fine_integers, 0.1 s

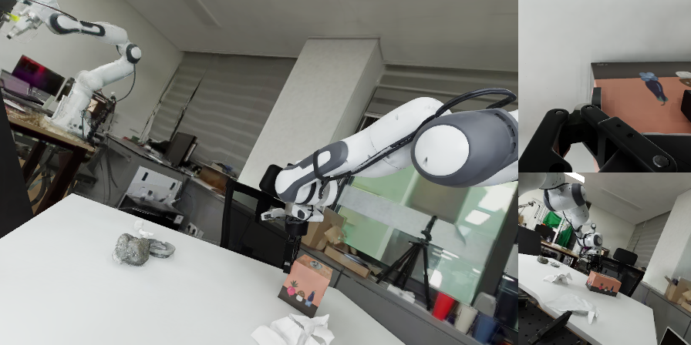R 768 -1 86, -2 -30 -95, 80 -58 17, 77. Camera 43 465 261, 95 -31 7, -30 -85 44
76790,-97,8569,25728,12721,-2173,7688

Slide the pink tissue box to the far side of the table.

73692,-3878,7142,25234,16330,-2996,7674
